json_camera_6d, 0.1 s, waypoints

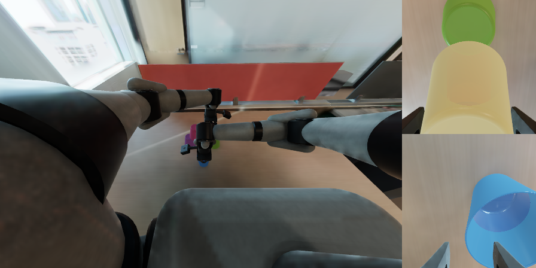R 14 132 593, 0 66 75, 0 -75 66, 31. L 53 -43 673, 1 69 73, 0 73 -69, 60. Base. Camera 628, 0 -69 -72
{"right": {"position": [0.014, 0.132, 0.593], "rotation": [-1.000, -0.003, -0.002, 0.001, -0.751, 0.660], "gripper": 0.031}, "left": {"position": [0.053, -0.043, 0.673], "rotation": [1.000, -0.002, -0.008, -0.004, 0.726, -0.688], "gripper": 0.060}, "base": [0.000, 0.000, 0.000]}

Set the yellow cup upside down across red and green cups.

{"right": {"position": [0.014, 0.137, 0.597], "rotation": [-1.000, -0.016, -0.005, 0.009, -0.745, 0.667], "gripper": 0.032}, "left": {"position": [0.052, -0.042, 0.678], "rotation": [1.000, 0.016, 0.006, -0.007, 0.732, -0.682], "gripper": 0.054}, "base": [0.000, 0.000, 0.000]}
